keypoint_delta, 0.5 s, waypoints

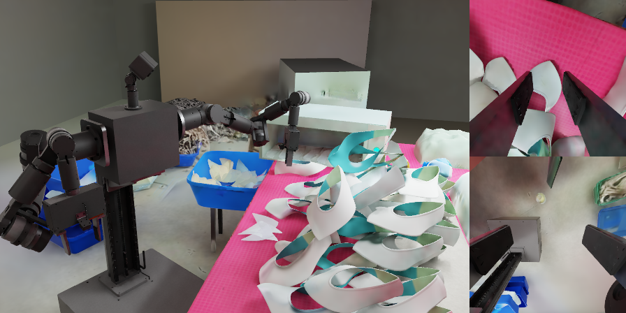R -442 647 1042, 5 100 0, -68 3 -73, 86. L 252 690 1808, -8 99 -13, -4 13 99, 34. Base. Head 46 46. Camera 827, 0 34 94, 100 0 0

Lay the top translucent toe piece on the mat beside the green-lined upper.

R500500500 L446502331497499505506505514 B500500500 E500500
